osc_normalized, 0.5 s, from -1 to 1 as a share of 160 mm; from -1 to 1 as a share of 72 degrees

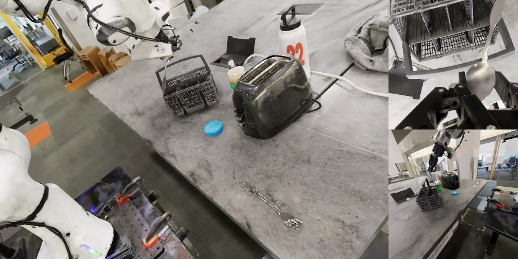R 584 265 276, 32 50 -80, -70 70 16, 40. Camera 195 -615 610, 30 75 -59, 73 -58 -36

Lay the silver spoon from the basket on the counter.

[-0.206, -0.565, -0.149, 0.036, 0.315, -0.310, 0.55]
